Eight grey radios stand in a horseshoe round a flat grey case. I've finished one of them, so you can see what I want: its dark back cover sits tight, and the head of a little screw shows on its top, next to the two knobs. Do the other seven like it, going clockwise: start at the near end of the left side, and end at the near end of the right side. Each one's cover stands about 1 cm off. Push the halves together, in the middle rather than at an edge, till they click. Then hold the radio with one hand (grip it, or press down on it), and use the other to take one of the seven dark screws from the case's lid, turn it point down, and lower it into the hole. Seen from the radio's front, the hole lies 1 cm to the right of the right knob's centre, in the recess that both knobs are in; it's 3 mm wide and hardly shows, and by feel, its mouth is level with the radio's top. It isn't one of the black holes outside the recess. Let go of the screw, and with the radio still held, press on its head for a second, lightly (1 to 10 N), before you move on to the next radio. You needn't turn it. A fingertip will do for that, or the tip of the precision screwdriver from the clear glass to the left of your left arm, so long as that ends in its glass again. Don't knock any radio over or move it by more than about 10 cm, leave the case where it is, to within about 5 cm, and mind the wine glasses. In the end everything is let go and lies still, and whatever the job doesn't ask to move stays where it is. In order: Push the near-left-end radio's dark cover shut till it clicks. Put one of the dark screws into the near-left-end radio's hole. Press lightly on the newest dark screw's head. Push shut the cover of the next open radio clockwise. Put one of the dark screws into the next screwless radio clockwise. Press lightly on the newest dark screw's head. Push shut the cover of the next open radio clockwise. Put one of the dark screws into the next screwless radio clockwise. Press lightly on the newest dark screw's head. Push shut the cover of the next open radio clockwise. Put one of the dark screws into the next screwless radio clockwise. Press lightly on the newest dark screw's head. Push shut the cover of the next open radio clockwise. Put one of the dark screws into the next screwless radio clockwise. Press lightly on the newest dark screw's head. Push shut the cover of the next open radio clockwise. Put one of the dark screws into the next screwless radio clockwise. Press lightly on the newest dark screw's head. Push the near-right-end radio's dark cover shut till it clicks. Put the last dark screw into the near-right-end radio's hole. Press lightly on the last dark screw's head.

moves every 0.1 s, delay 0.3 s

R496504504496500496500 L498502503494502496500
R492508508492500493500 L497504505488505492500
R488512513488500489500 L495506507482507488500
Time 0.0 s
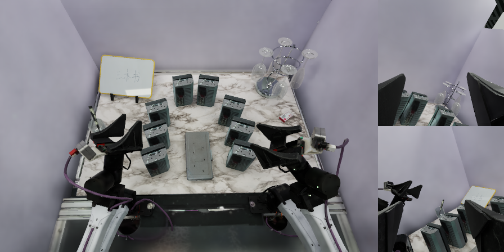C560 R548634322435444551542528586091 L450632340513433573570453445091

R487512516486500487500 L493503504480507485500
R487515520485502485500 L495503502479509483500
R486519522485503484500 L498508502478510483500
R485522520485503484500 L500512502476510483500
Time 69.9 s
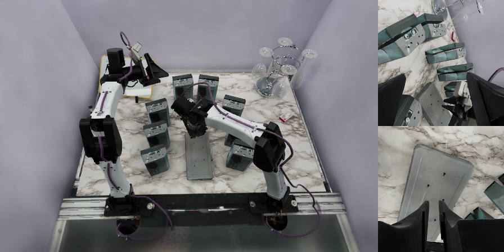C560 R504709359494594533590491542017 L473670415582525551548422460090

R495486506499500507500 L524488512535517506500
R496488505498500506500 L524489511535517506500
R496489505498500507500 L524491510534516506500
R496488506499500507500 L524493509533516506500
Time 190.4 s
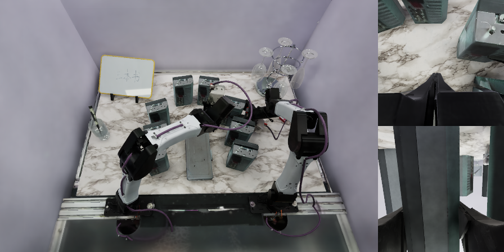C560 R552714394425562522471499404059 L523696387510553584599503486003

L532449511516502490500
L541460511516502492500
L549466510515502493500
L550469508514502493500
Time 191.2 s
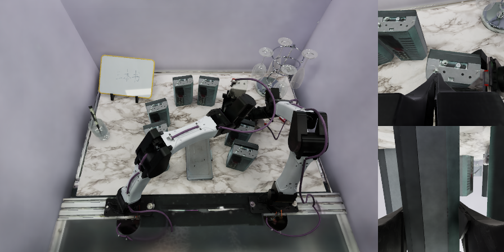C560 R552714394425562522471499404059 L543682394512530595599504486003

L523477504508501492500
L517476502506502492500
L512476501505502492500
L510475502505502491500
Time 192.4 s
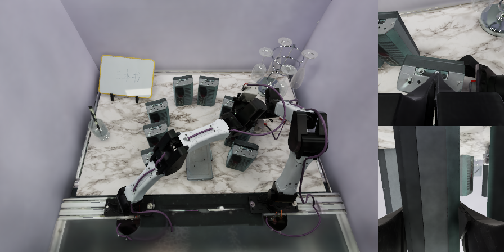C560 R552714394425562522472499404059 L552688398508525596599509489003

L508484502503503493500
L508484502502503493500
L508484501502503493500
L509485501502503493500
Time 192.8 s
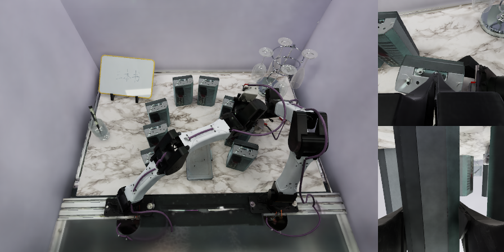C560 R552714394425562522472499404059 L552689398508525597599509490003

L509484501502503494500
L509484501502503493500
L509484501502503494500
L508485501502503494500
L506486501502503495500
L504489500502502496500
L501492500
L499494499
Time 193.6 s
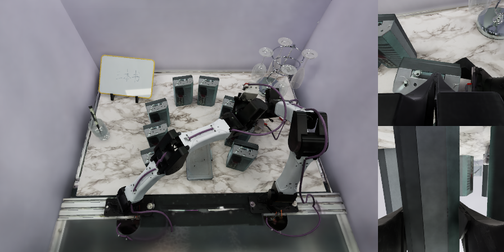C560 R552714394425562522472499404059 L553688398510524597599506488003

L498496499
L497497499
L497497499
L497497499
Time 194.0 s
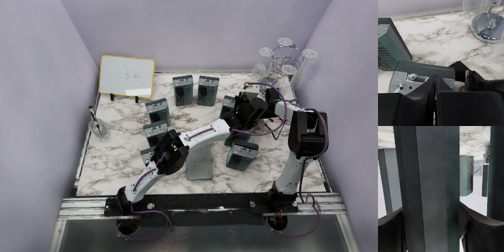C560 R552714394425562522472499404059 L555686399512522597599503487003

L497497499
L497497499
L497495499
L498494499
L499494500
L499497500
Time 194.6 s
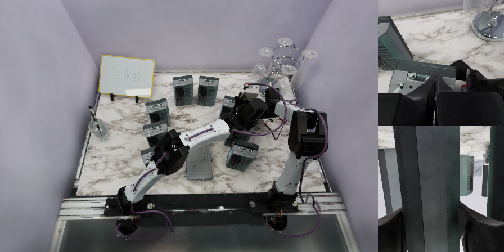C560 R552714394425562522472499404059 L555687399512523597599504487003

hold
L500502500
hold
hold
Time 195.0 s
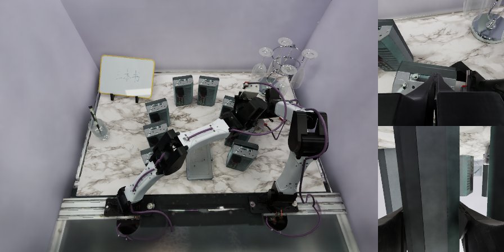C560 R552714394425562522472499404059 L554685398512522597599503487003

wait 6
L500504502
L499507503
L499507503
L499508503
L500508503
L500508503
L500508503
L500509503
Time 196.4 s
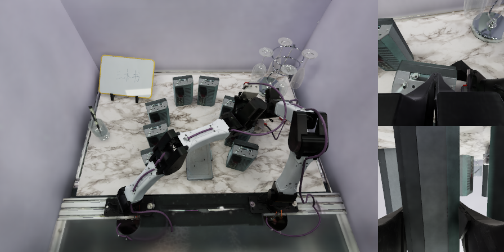C560 R552714394425562522472499404059 L554686398512523597599504487003

L500509503
L500508504
L500509503
L500509503
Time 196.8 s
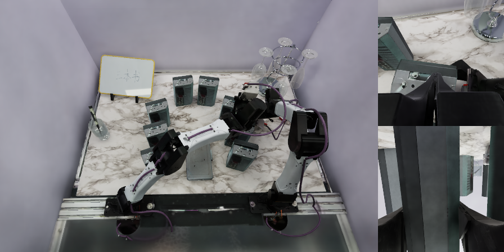C560 R552714394425562522472499404059 L554686398512523597599504487003

L500510503
L500509503
L500508503
L500508503
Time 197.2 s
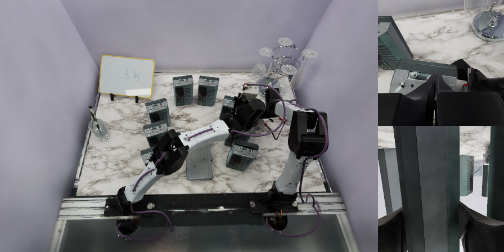C560 R552714394425562522472499404059 L554687398512523597599504487003

L500507503
L500507503
L500506503
L500506503
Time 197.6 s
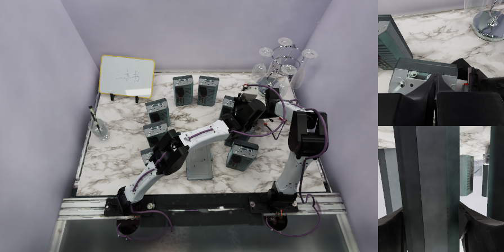C560 R552714394425562522472499404059 L554688398512522597599504487003

L499506503
L499506502
L500506501
L501505500
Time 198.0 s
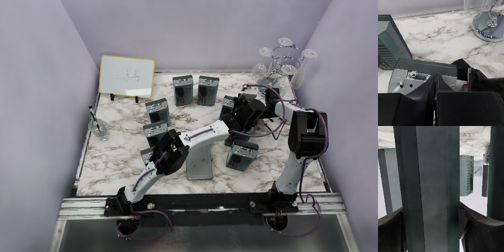C560 R552714394425562522472499404059 L554688399512522597599503487003

L501504500
L501504500
L501503500
L501503500
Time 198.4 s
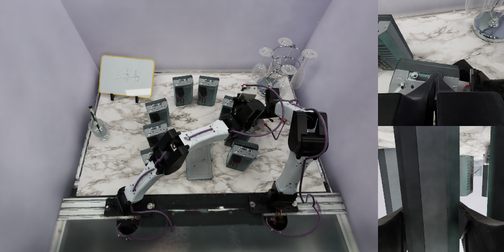C560 R552714394425562522472499404059 L554689399512522597599503487003

L501503500
L501503500
L501503500
L501503500
L501503500
L501502500
L501502500
L501502500
L501502500
L501502500
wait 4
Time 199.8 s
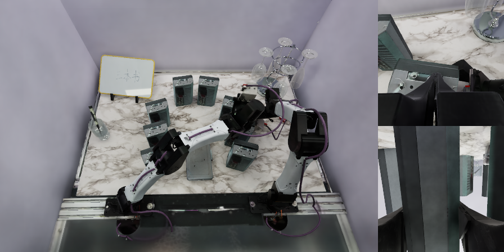C560 R552714394425562522472499404059 L554689399512522597599503487003

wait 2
L501501497
L503501494
L503501495
L502500495
L500501496
L499501496
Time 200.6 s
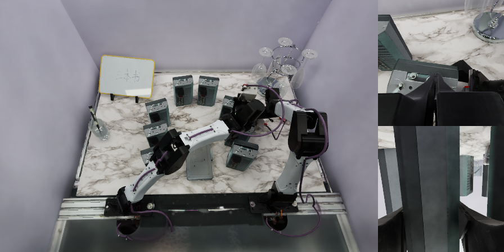C560 R552714394425562522472499404059 L554689399512522597599503487003

L499501496
L499501496
L499501496
L499501497
L499501497
L499501497
L499501497
L499501497
L500501498
L500501498
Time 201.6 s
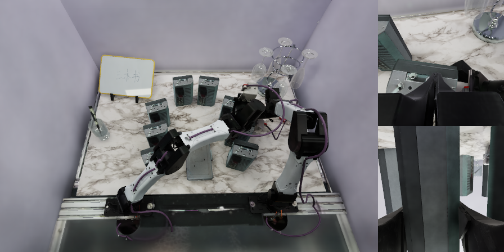C560 R552714394425562522472499404059 L554689399511521597599503488003

hold
hold
hold
L500500498
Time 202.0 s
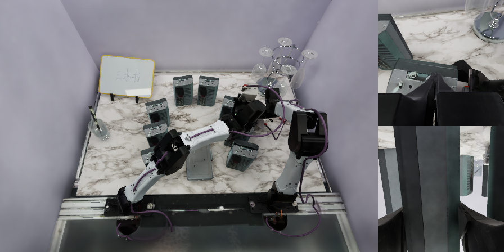C560 R552714394425562522472499404059 L554689399511521597599503488003

hold
hold
hold
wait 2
L499500503
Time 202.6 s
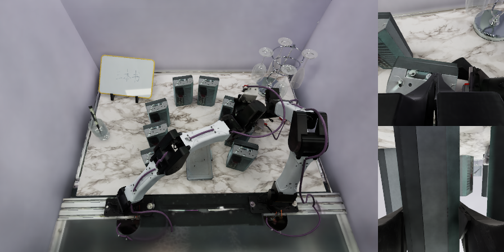C560 R552714394425562522472500404059 L554689398511522597599504488003

L497501504
L497501504
L497501504
L497501504
L497501504
L497501504
L497500504
L497501504
L498501503
L499501502
L499501502
L499500502
hold
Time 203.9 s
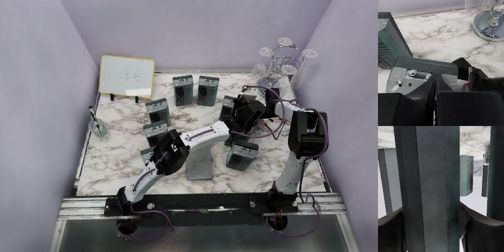C560 R552714394425562522472500404059 L554689398511522597599503488003

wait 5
L499500501500500500512
L499500501500500500512
L500499501500500500510
L501498499
L503496499
L505493499
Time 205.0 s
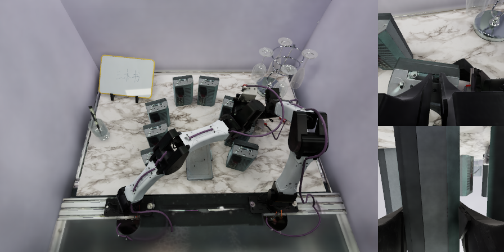C560 R552714394425562522472500404059 L554689399511522597599504488013

L505493499
L505493499
L505493500
L505493501502499497500
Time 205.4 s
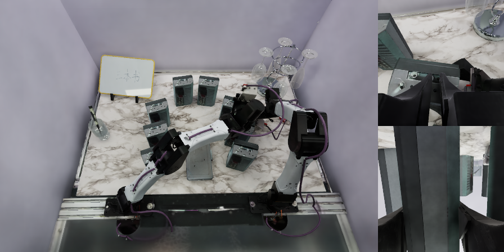C560 R552714394425562522472500404059 L554689399512523597599504487014

L505493501502499497500
L505494501502499497500
L503494501502499497500
L501494501502499498500
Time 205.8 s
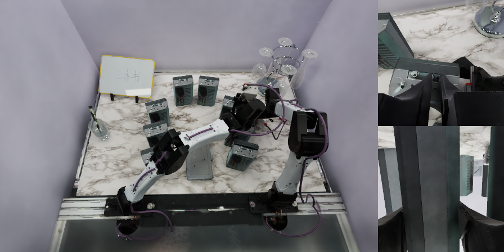C560 R552714394425562522472500404059 L554689399512525596599506486014

L500494501502498498500
L500494501502498498500
L500494501502498498500
L500495501
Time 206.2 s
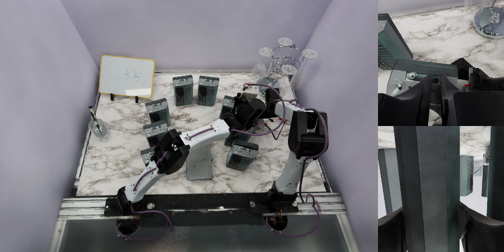C560 R552714394425562522472500404059 L554689399512524596599505486014

L501496500
L502497500
L502498500
L502499499
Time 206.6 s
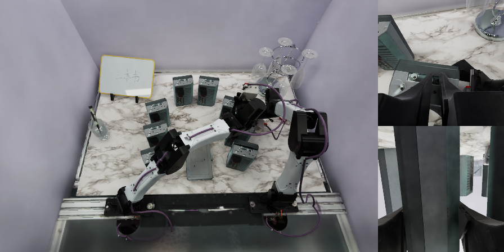C560 R552714394425562522472500404059 L554689400511523597599505488014

hold
hold
hold
hold
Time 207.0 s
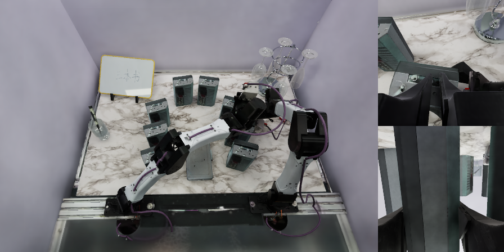C560 R552714394425562522472500404059 L554688400510522597599504488014

L500501498
L499501498
L499501498
L499501498
L498502498
L498502498
L498502499
L498501499
L499498499
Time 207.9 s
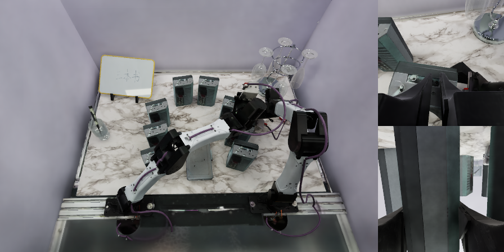C560 R552714394425562522472500404059 L554688400511522597599503488014

L499497499
L499496499
L499496499
L499496500
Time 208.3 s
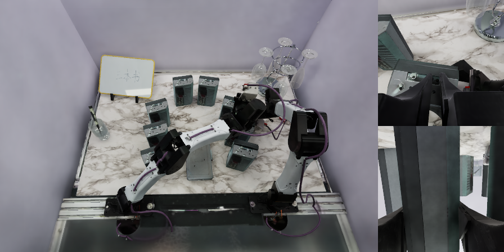C560 R552714394425562522472500404059 L554689400511522597599504488014

L499496500
L499496500
L498495500
L498494500
L498494500
L498494500
L499494500
L498494500
L499494500
L499494500
L499496500
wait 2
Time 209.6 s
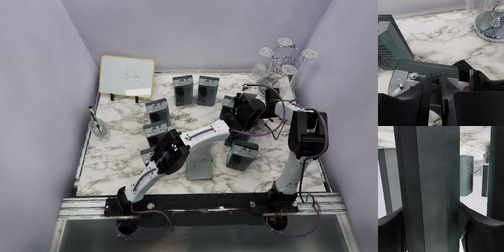C560 R552714394425562522472500404059 L554688399511522597599504488014

hold
hold
hold
hold
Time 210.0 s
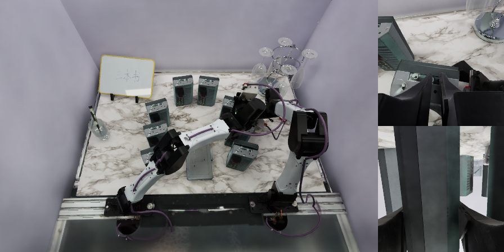C560 R552714394425562522472500404059 L554687399511522597599504488014

hold
L500499501500500500486
L501499501500500499486
L501500501500500500493
hold
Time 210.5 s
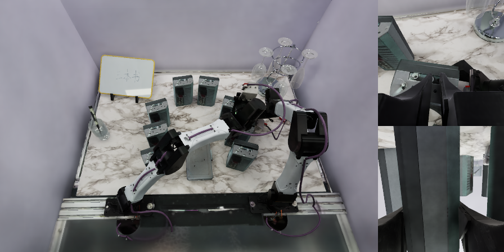C560 R552714394425562522472500404059 L554688399511523597599504488011

L501502501
L501505501
L500509500
L501511500
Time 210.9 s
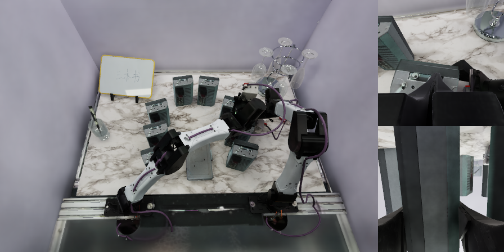C560 R552714394425562522472500404059 L554688399511523597599504488000

L500512500
L500514500
L500513501
L500510501
L500508501
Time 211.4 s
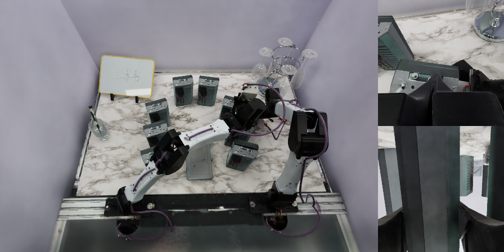C560 R552714394425562522472500404059 L554688399511523597599504488000

L500508500
L500508500
L500508500
L500507500
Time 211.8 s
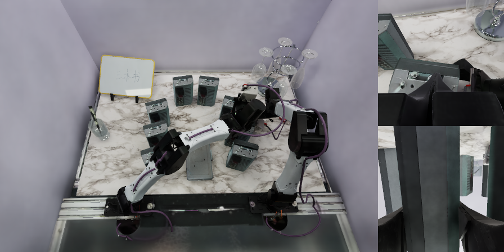C560 R552714394425562522472500404059 L554689399511523597599504488000

L499507499
L499507499
L499507499
L498507500
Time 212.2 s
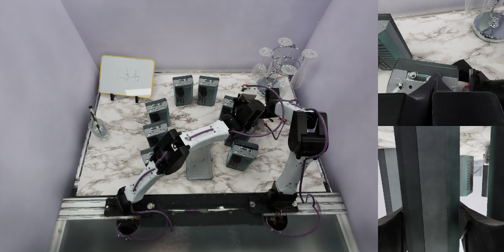C560 R552714394425562522472500404059 L554689399511521597599503488000

L498507500
L498506500
L499506499
L499506499
L499506499
L499506499
L499506499
L499506499
L498506500
L499506500
L499506500
L499505499
L499505499
L499505499
L499505500
L499499500
L499494500
L500491500
L501490500
L502490501
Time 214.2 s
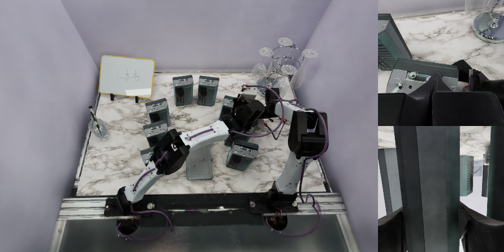C560 R552714394425562522472500404059 L554689399511522597599503488000

L503490501
L505489502502500496500
L505489502502501496500
L505489503502500495500
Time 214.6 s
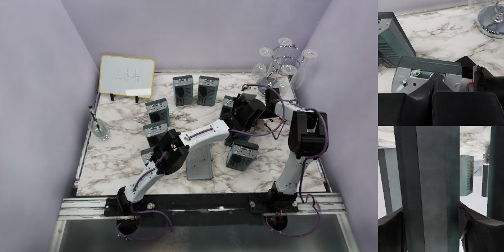C560 R552714394425562522472500404059 L553689399510524596599507488000

L505489503502500495500
L505489502502501495500
L506489502502501495500
L506489503503501495500
L506489502503501495500
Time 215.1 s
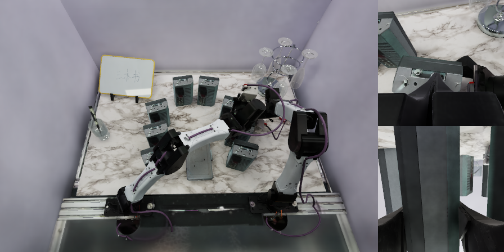C560 R552714394425562522472500404059 L552689398510525596599508488000

L505490502503500495500
L504490503503500495500
L503491502502499496500
L502493502502499497500
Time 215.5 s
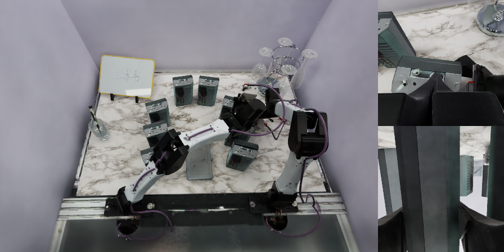C560 R552714394425562522472500404059 L553689398511525596599507487000

L501495501
hold
L498502500
L498503500
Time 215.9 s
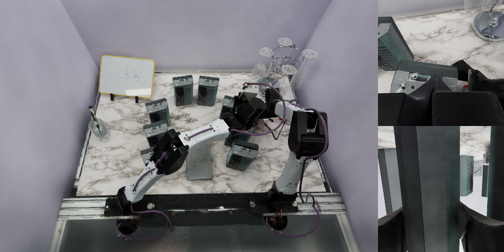C560 R552714394425562522472500404059 L554687399512523597599504487000

L498503500
L498503500
L498503500
L498503500
L498503500
L499503500
L499503500
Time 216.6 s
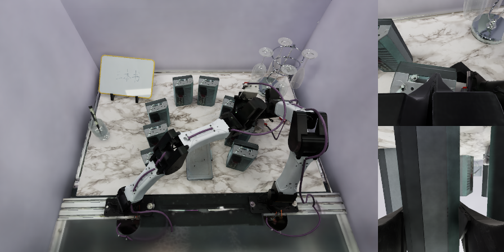C560 R552714394425562522472500404059 L554686399512522597599503487000

L498505501
L497507502
L498506502
L498505501
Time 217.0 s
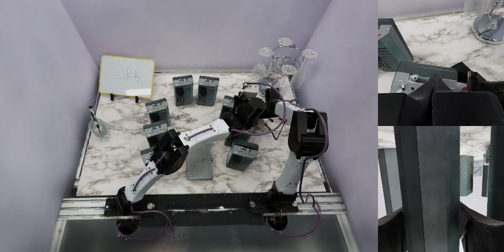C560 R552714394425562522472500404059 L554686399511522597599503488000

L499503501
L499503501
L499503501
L499502501
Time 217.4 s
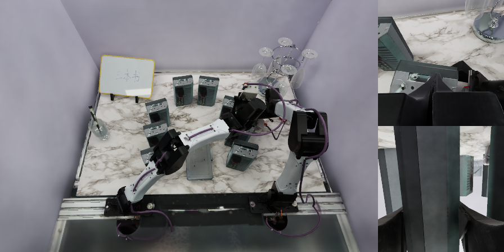C560 R552714394425562522472500404059 L554687399511522597599504488000

L499502501
hold
L500498501
L500498501
L500497501
L500498501
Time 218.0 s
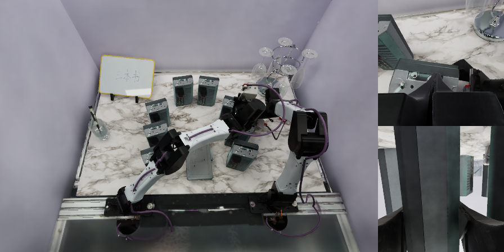C560 R552714394425562522472500404059 L554688399511523597599504488000

L500498500
L501498500
L501498499
L501498499
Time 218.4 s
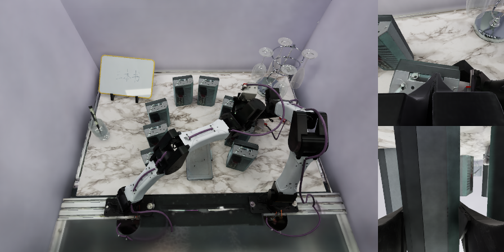C560 R552714394425562522472500404059 L554688400511522597599504488000

L502497498
L503496496
L503496496
L503496496
L502497497
L502496497
L502496497
L502496498
L501497499
L500498499
hold
L499502498
L500502498
hold
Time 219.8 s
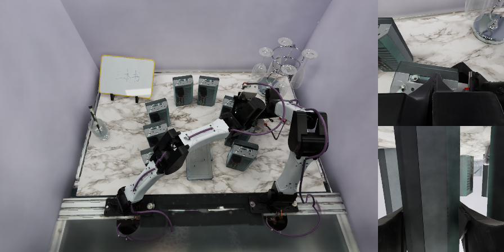C560 R552714394425562522472500404059 L554687400511522597599503488000

hold
hold
hold
hold
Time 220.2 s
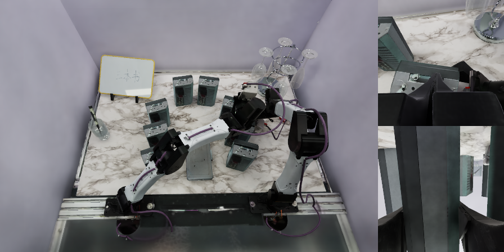C560 R552714394425562522472500404059 L554687399511522597599504488000

L499501500
L499503500
L499505501
L499507501
L499509500
L499511500
L499510500
L500505501
L500505501
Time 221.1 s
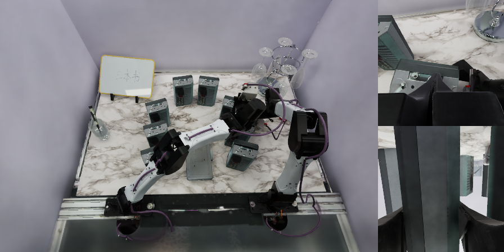C560 R552714394425562522472500404059 L554689399511523597599504488000

L500506500
L500506500
L500506500
L499505500
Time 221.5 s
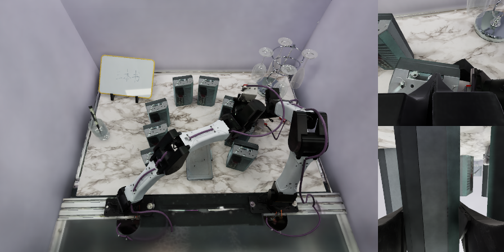C560 R552714394425562522472500404059 L553689399510522597599504489000

L499505500
L499505499
L499505499498502502500
L499505499498502502500
